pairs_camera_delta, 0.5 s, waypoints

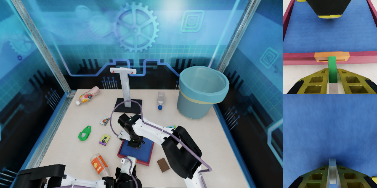R -23 288 781, 5 63 77, 27 -75 60, 8. L -54 373 710, 23 -18 96, 96 20 -19, 10. Camera 807, -1 -69 -72

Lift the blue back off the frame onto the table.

R: position x=+0 y=-5 z=-7 rotation rx=+6.0 ry=+0.4 rz=-1.1 grip=-8 | L: position x=+0 y=+0 z=+0 grip=-10
